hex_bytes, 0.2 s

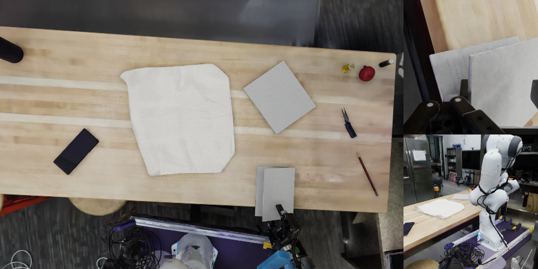R 274 886 -267, -23 65 73, 30 -66 69, 65. Camera 939, 3 100 0, 100 -3 0

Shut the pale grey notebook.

83E79A7BF83A7FA644427
